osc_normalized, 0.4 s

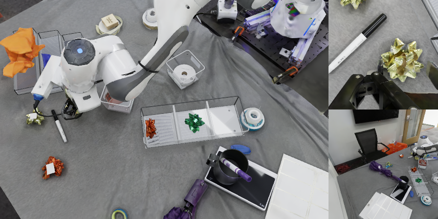R 794 -265 28, 17 -27 -95, -85 -53 0, 67. Camera 863 257 863, -30 -34 -89, -75 66 0

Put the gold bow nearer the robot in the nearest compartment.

[0.000, -0.008, -0.036, 0.000, 0.001, -0.008, -0.52]
